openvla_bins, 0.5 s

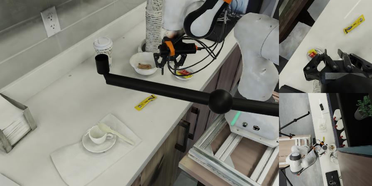R 128 -92 1072, 1 77 64, -100 7 -7, 52. Camera 729, -2 -74 -68

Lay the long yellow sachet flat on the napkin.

102 154 103 129 177 172 149
